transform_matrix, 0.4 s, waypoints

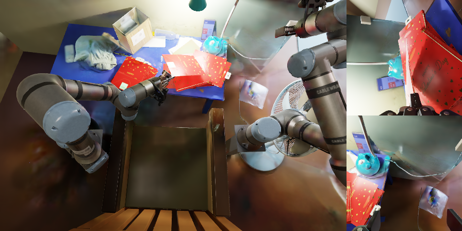R 371 -532 432, 49 1 -87, 2 -100 0, 88. L 309 -31 210, 59 -67 -45, -34 30 -89, 2. Camera -204 -20 1108, 31 -1 -95, -3 -100 0
right matrix: 0.873 0.020 0.488 0.371 0.017 -1.000 0.010 -0.532 0.488 -0.001 -0.873 0.432; gripper: 0.088
left matrix: -0.734 -0.343 0.587 0.309 -0.677 0.301 -0.671 -0.031 0.053 -0.890 -0.453 0.210; gripper: 0.002

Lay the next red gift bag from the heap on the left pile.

left matrix: -0.261 -0.514 0.817 0.297 -0.952 -0.004 -0.307 0.156 0.161 -0.858 -0.488 0.256; gripper: 0.000
